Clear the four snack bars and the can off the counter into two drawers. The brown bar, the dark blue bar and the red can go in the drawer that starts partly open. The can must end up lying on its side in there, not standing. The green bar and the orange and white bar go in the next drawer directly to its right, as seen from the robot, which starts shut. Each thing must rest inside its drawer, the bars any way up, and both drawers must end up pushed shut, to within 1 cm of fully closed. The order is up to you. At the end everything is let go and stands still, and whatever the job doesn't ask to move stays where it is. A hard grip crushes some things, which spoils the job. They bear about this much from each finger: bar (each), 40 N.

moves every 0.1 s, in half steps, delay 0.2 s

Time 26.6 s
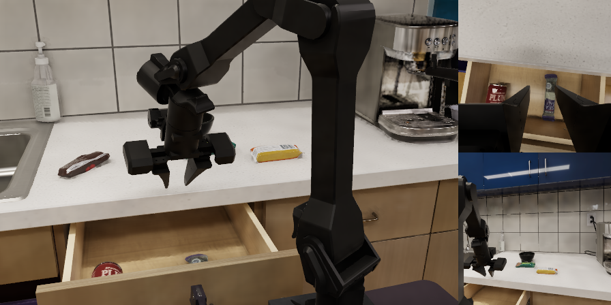C520 R470587443482591538592502539027

R379474571522470513488
R378474569523470515494
R380478564525470514495
R381478561528472515496
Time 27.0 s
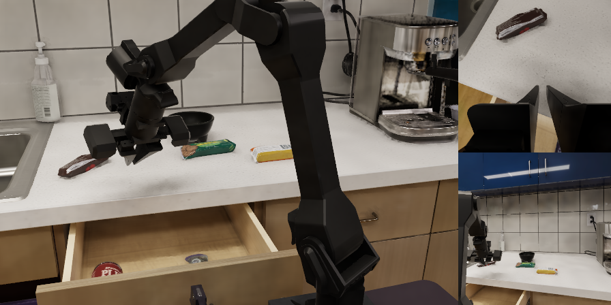C520 R447582458465582545582504558007

R403482547524478512500
R424484536519482511500
R462490517509490504500
R488498506503496501504
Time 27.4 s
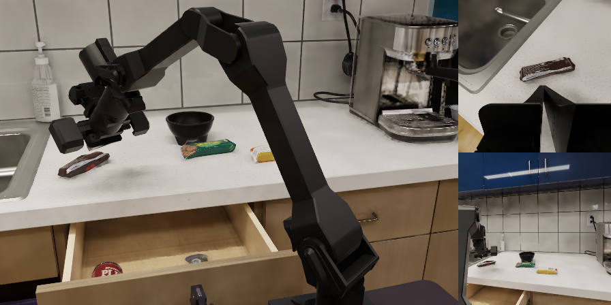C520 R425579468449570550570500572000

hold
hold
hold
R484504513
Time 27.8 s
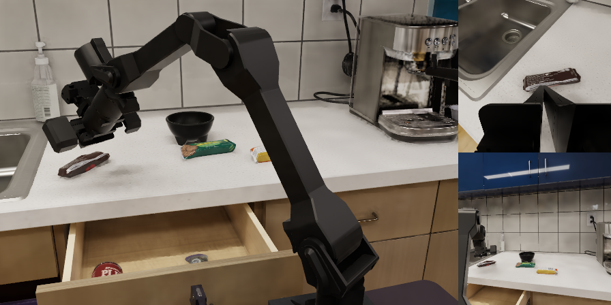C520 R422578470446568550567499574000

R466508526
R451514536
R446514539
R450520539501500502500
R457526535
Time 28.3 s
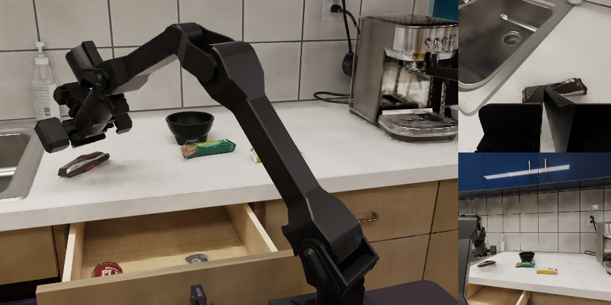C520 R415581476446568550567499574000

R467534528
R473536523
R482528514
R488516508
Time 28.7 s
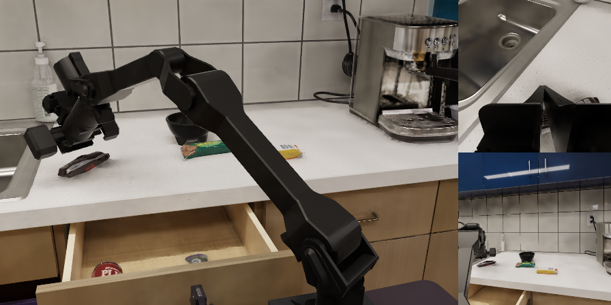C520 R407587482446568550567499574000

R495508507
R496508505
R502506499
R504500495
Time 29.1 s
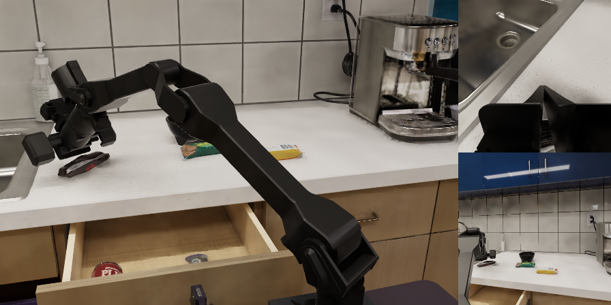C520 R405591484446568550567499574000

R523500484
R538498474
R547504465
R549504464
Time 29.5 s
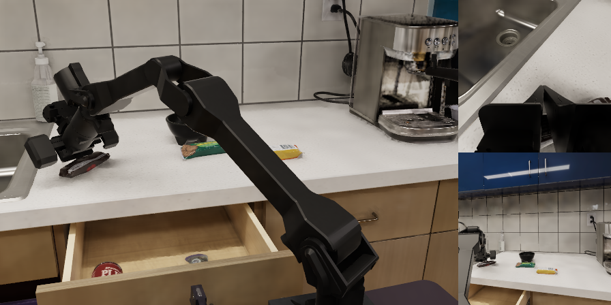C520 R408591481446568550567499574000

R549502464
R549502464
R550502466
R549502464
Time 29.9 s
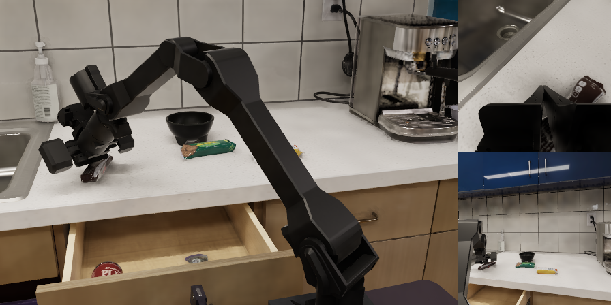C520 R418591474446568550567499574000

R539480471497500499514
R528460479497502499505
R523454493487518493518
R523464502475536486512
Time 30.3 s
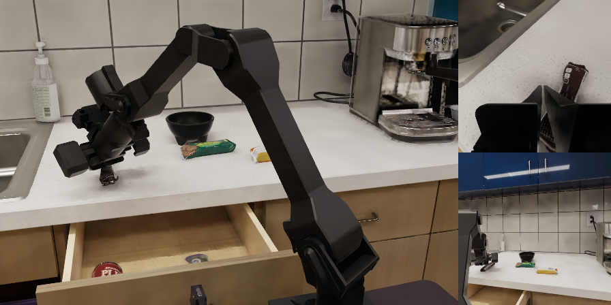C520 R426589468446568550567499574006

R527476504468546481535
R529486503467548479518
R524492503470542481525
R521494501474536484511
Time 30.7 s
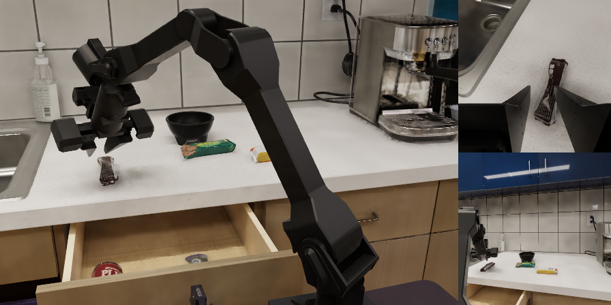C520 R431582468466581548583502556039

R513496500483524489513
R512496501489516492500
R504498500494508496500
hold
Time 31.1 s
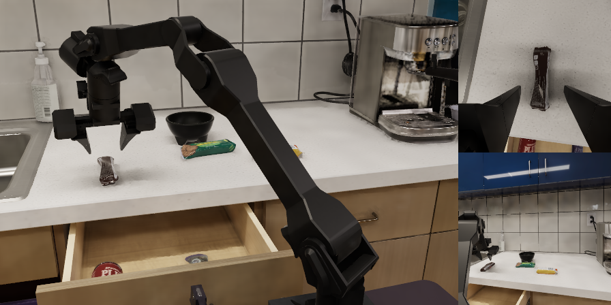C520 R435581469485590540594500535061

hold
hold
hold
hold
